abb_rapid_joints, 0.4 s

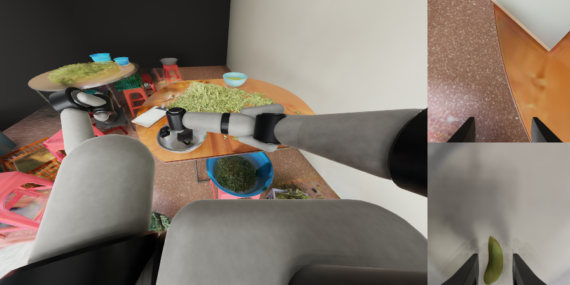R joints -56 -18 -71 -68 -24 67 -69, 498 195 25, 17 3 -99, 97 14 17, 22. L joints -11 36 37 -110 57 89 19, 520 489 128, 60 21 -77, 34 -94 1, 37. Torso joints 513. Base. Camera 63 60 468, 70 0 -72, 0 -100 0
T_ROB_R: MoveAbsJ [-56.4,-18.3,-71.1,-68.2,-24.4,67.0,-69.2], vmax, fine, tool0;
T_ROB_R: g_MoveTo 22.4;
T_ROB_L: MoveAbsJ [-10.7,35.8,37.4,-110.5,57.5,89.4,19.3], vmax, fine, tool0;
T_ROB_L: g_MoveTo 36.7;
Set_torso [513.4];
Set_base [0.0,0.0,0.0];

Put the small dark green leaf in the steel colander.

T_ROB_R: MoveAbsJ [-62.8,-14.2,-69.5,-75.3,-21.7,73.4,-74.0], vmax, fine, tool0;
T_ROB_R: g_MoveTo 22.5;
T_ROB_L: g_MoveTo 37.1;
